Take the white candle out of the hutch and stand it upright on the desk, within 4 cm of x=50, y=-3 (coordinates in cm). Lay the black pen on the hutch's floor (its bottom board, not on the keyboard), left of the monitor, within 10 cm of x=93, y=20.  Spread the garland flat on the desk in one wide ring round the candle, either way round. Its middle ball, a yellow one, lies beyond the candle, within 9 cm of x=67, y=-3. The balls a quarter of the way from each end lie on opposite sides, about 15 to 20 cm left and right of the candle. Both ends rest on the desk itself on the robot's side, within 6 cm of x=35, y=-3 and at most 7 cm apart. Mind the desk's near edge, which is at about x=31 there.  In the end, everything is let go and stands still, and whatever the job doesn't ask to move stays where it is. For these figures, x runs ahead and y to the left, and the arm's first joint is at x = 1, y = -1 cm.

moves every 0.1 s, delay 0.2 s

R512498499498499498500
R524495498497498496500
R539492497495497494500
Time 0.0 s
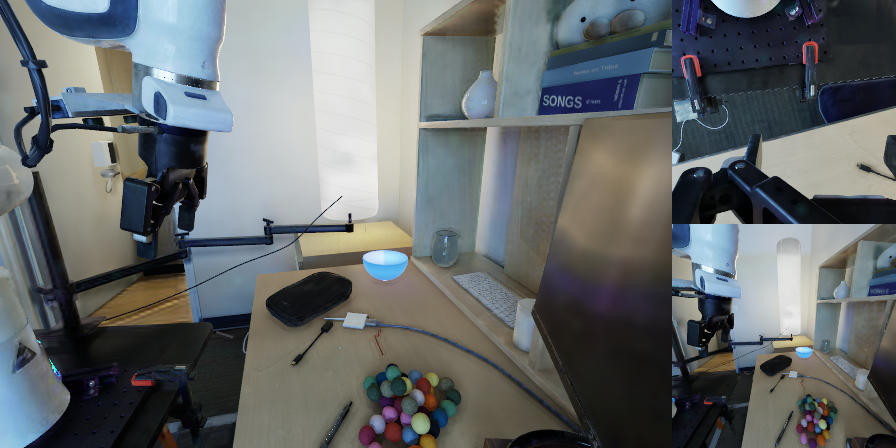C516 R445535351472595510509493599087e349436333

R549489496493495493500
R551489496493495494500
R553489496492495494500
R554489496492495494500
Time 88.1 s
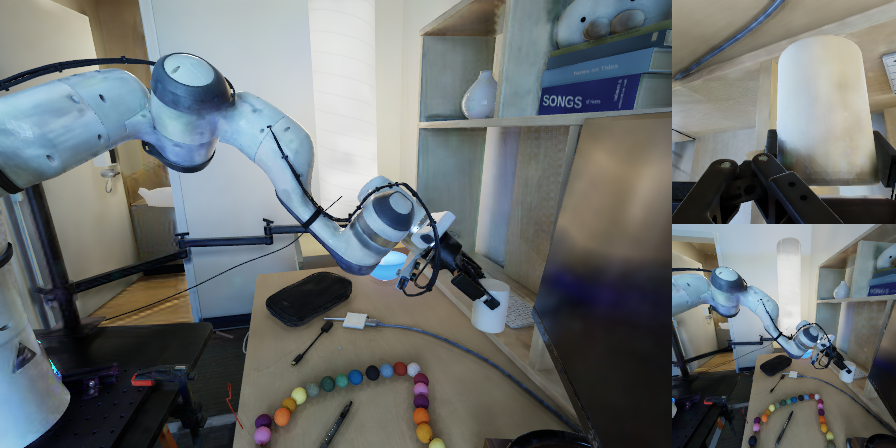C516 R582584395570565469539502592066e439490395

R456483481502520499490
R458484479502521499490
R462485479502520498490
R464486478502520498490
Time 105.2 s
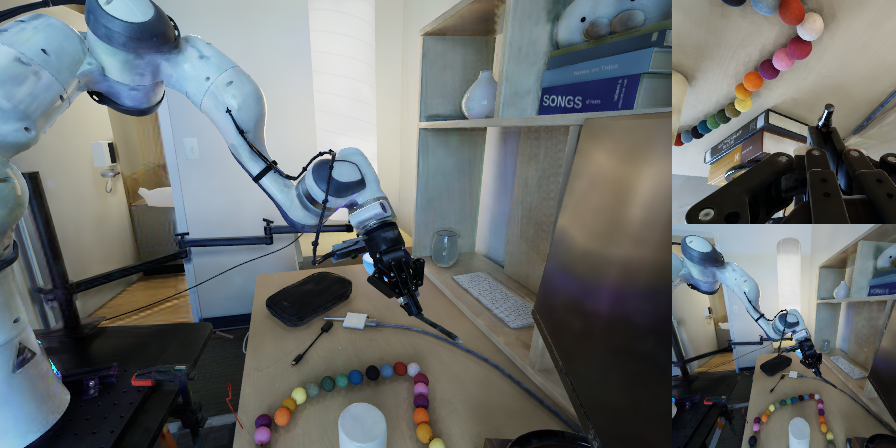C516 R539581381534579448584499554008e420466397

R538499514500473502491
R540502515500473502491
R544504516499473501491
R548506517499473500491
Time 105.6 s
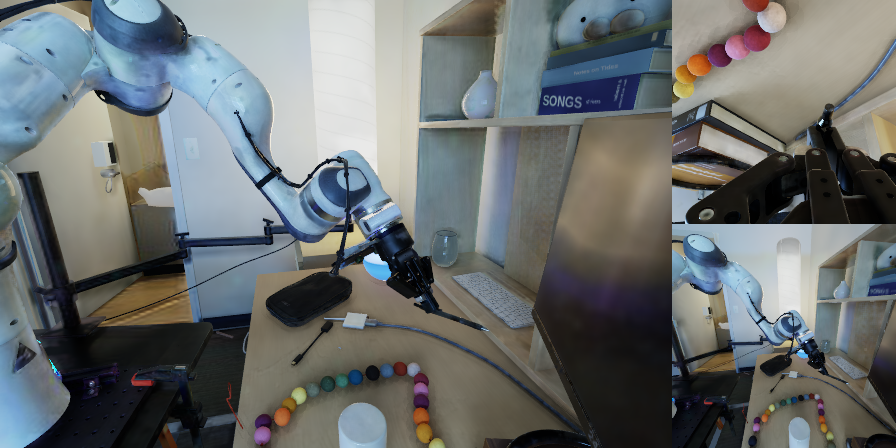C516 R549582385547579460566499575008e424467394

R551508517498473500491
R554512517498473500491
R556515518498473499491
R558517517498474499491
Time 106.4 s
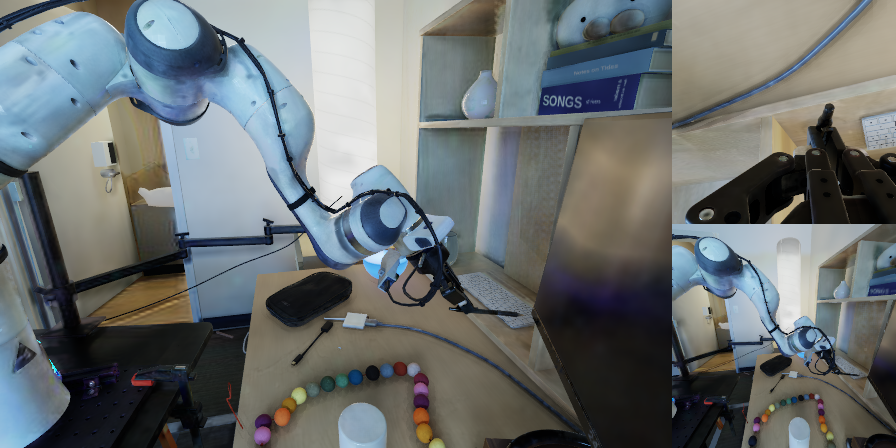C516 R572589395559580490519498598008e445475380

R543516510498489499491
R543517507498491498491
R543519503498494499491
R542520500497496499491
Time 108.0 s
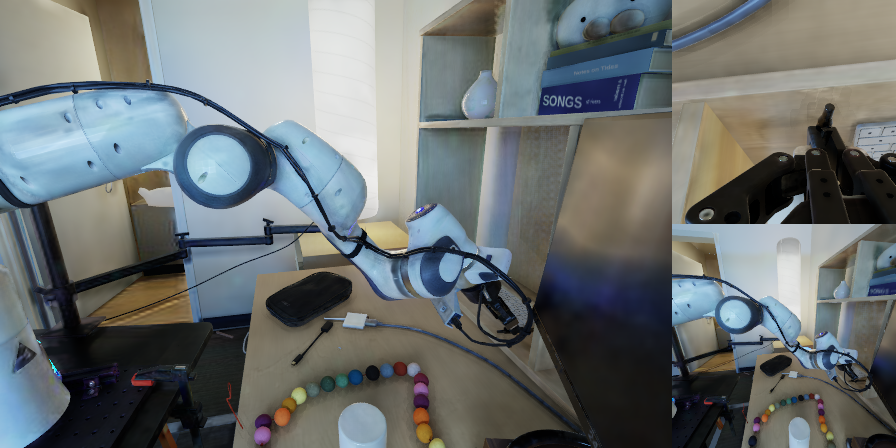C516 R599606401561579502499499600009e462511364

R509510494
R508507494
R507504494
R507502494
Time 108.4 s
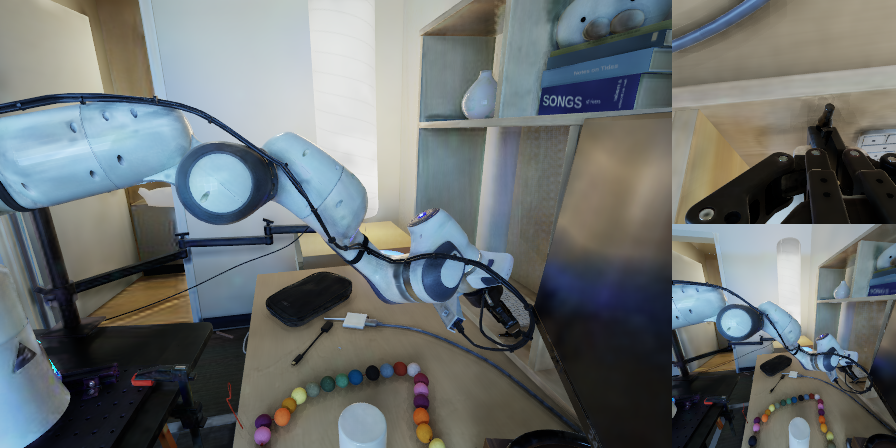C516 R600609401562579502499499600009e462515364

R506501493499502502491
R506501493499502502491
R505500494
R505500496
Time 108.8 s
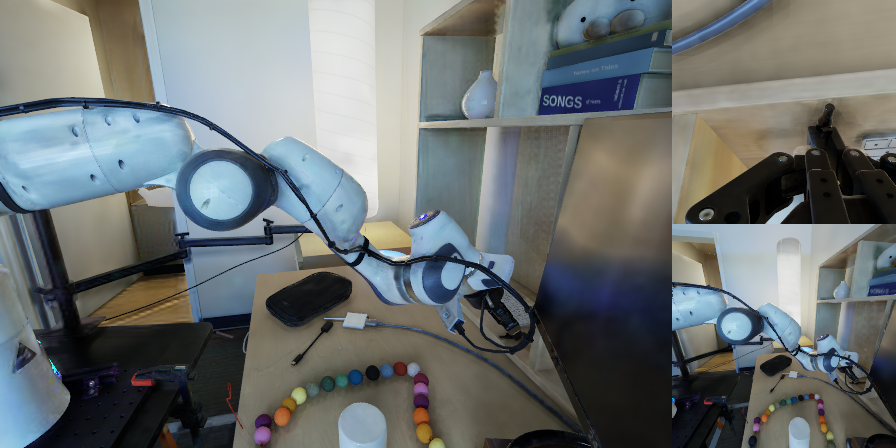C516 R601609400561579501500499600009e462517363

R503500499
hold
hold
hold
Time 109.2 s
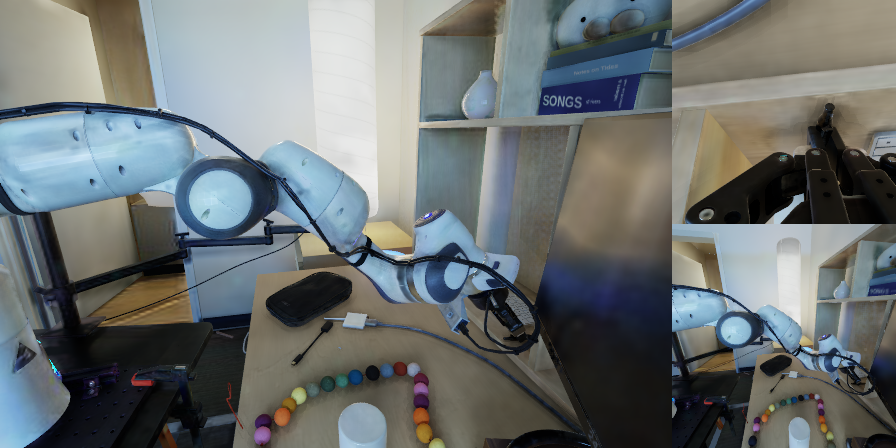C516 R602609399561580500501499600009e462519362

hold
hold
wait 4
R499500501500500500521
R499500501500500500521
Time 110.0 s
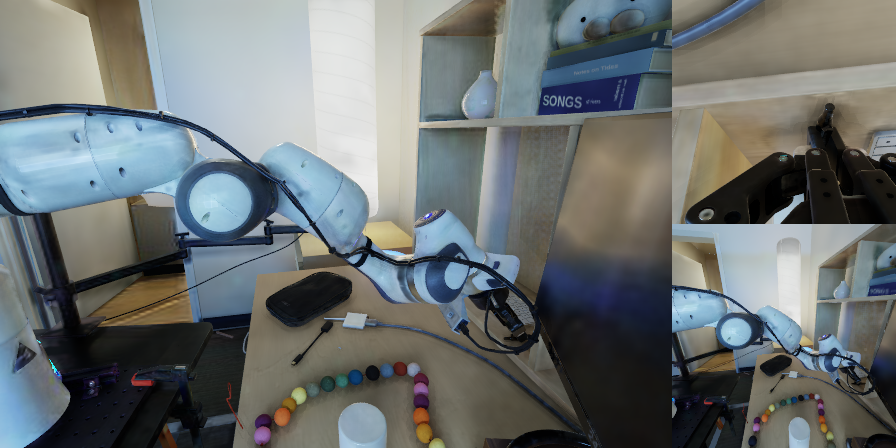C516 R602610399561579500501499600009e462520362

R499500501500500500521
R499500499499500500512
R500499497
R500499497
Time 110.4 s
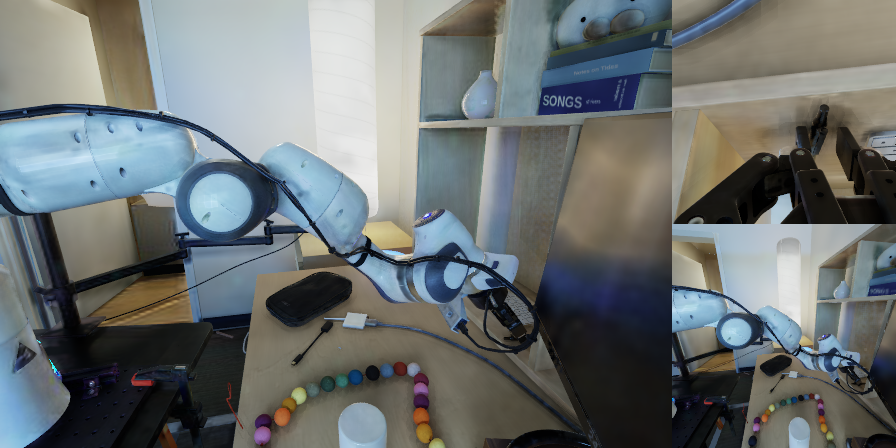C516 R602610400561580500501499600028e462520363

R500499497
R500499497
R500499497
R500499498
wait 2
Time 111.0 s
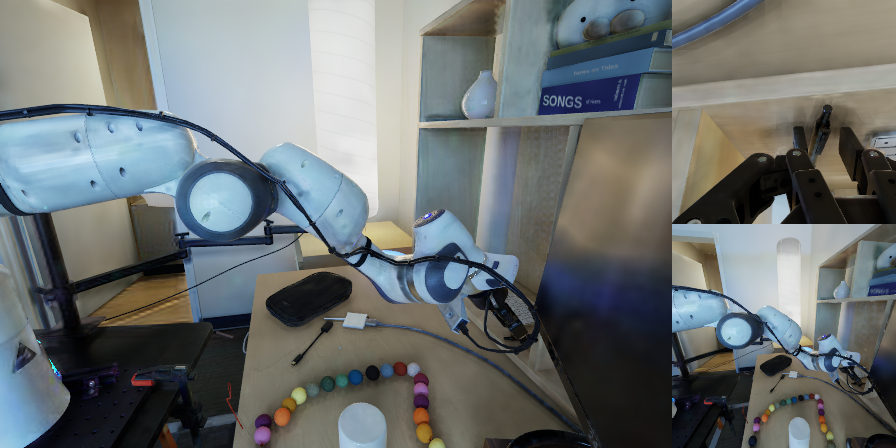C516 R602610399561579500501500600030e462520363

R491488500
R483476500
R469459499501501501507
R456444497502501503507
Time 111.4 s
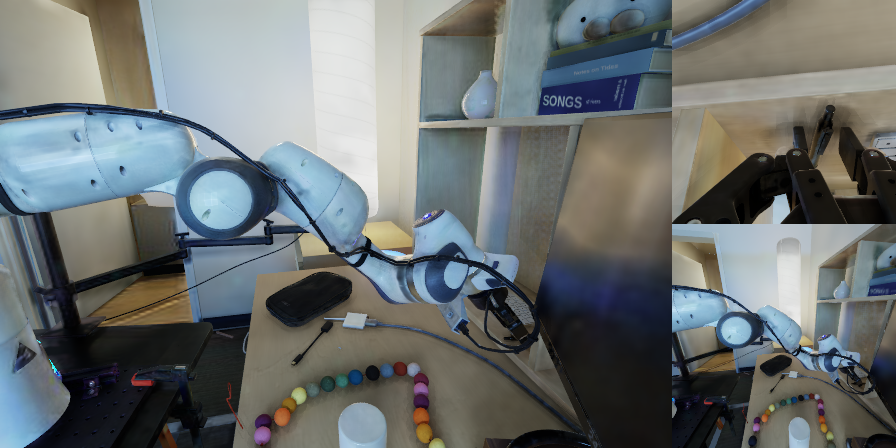C516 R602609399561579499500501600030e461517363

R445436494502501505514
R432437490501502508509
R435466487500502509517
R426477485500501511509
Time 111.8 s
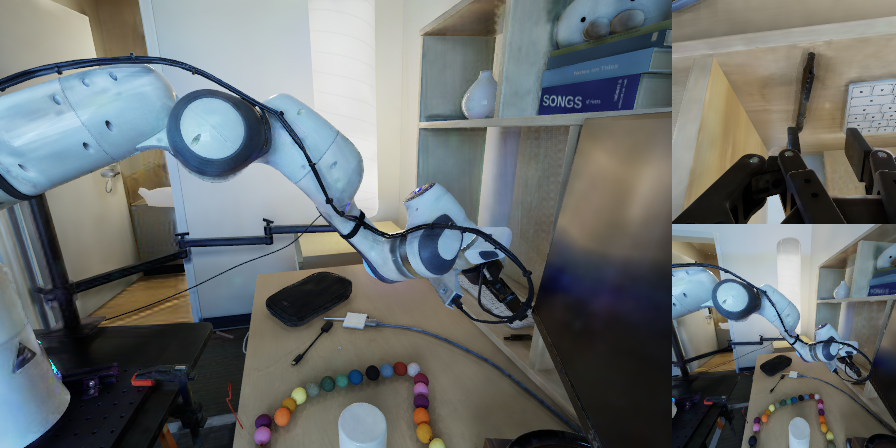C516 R598592401563578501500499600042e460498366

R427474488500500510507
R431456492501500508509
R432441497502499507510
R447451500501499505513
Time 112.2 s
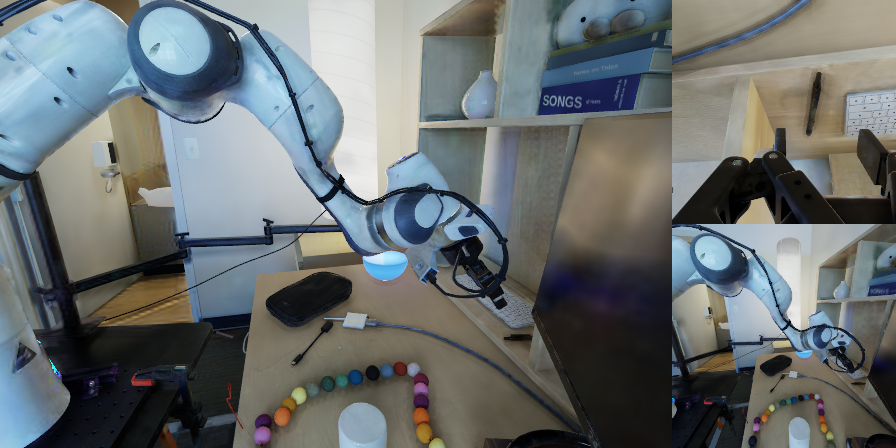C516 R582583396555583498502501600056e453476366

R453458500500498505505
R459466500500498504500
R470478501500498503500
R480485502499497502500
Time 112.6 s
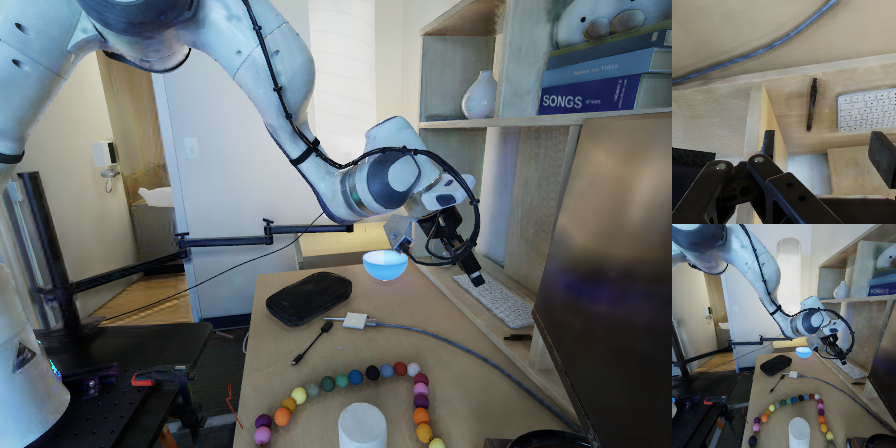C516 R570570395551586499503499600070e444459363

R488490503499497501500
R494493505499497500500
R497494505499497500500
R498493506499497500500
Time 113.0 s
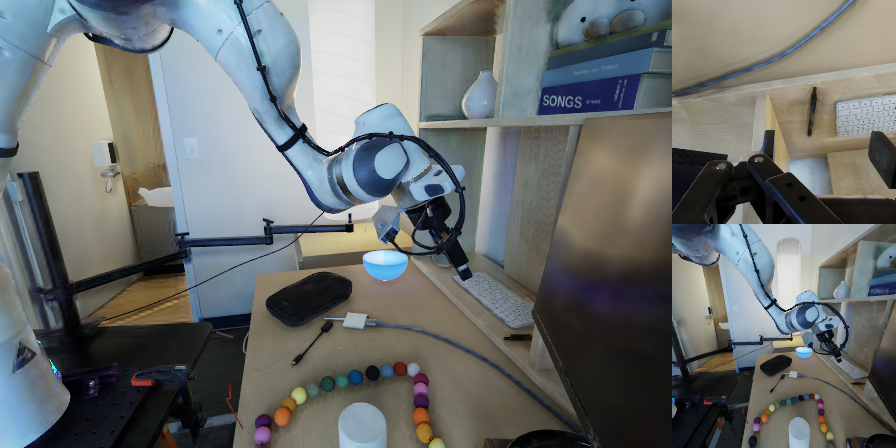C516 R564567394549587499504499600070e440454361

R499493505
R500494502
R501496499
R501499498
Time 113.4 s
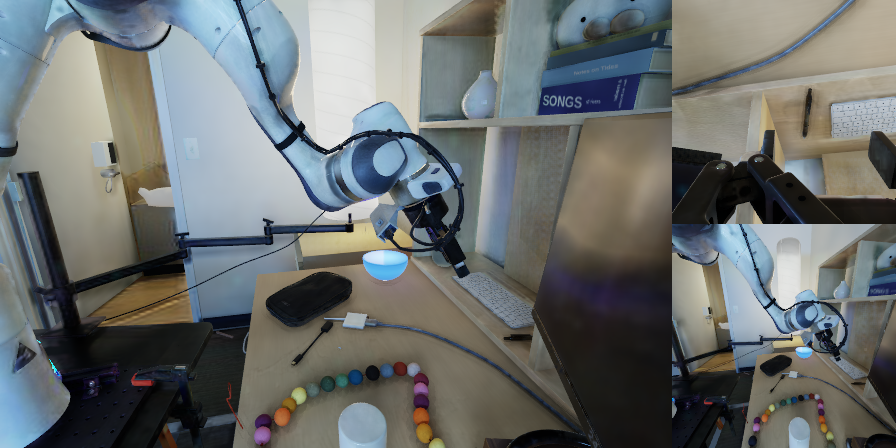C516 R563566395549587500502499600070e439454361

hold
hold
R500502501
hold
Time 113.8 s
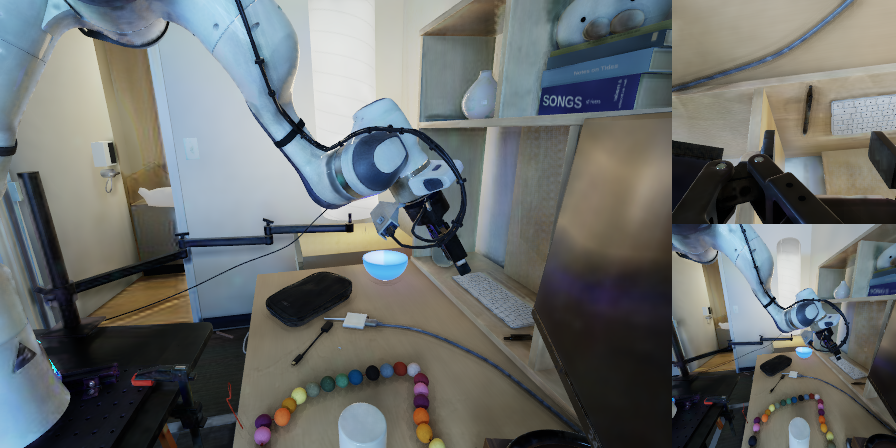C516 R563565395549587500501500600070e439453360

hold
hold
hold
hold
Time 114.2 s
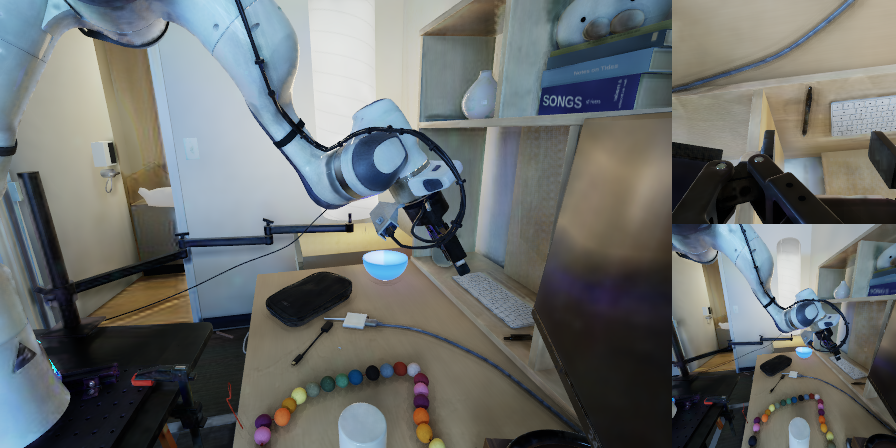C516 R563565395549587500501500600070e439453360

hold
hold
hold
hold
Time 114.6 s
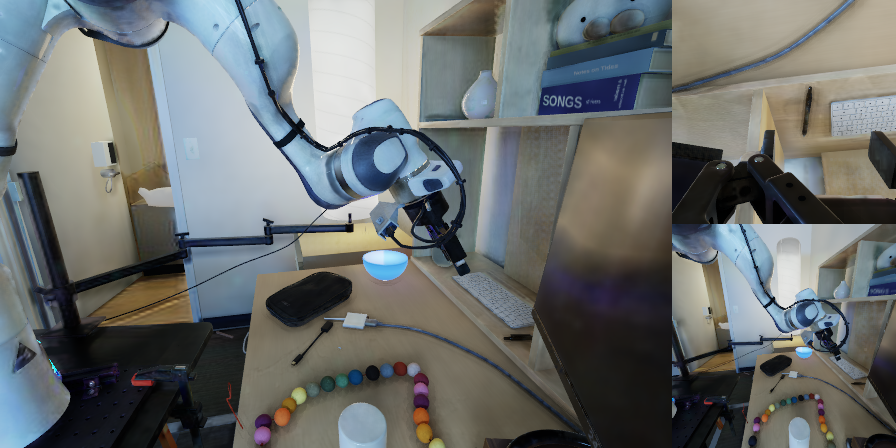C516 R563565395549587500501500600070e439453360

hold
hold
hold
hold
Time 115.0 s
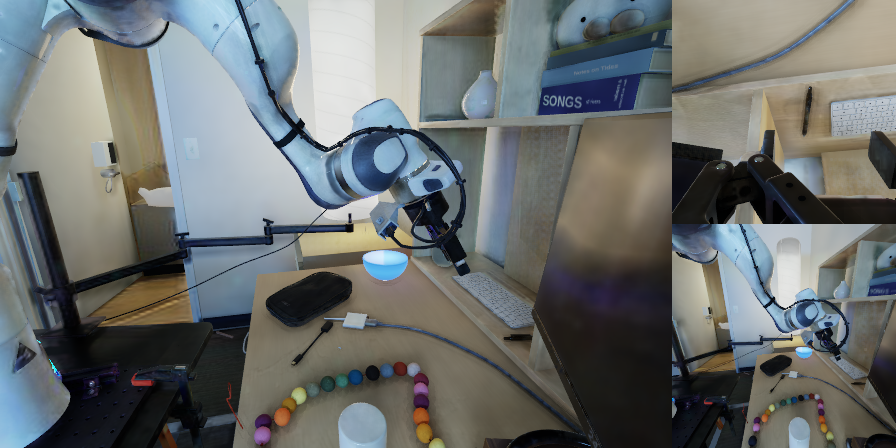C516 R563565395549587500501500600070e439453360

done
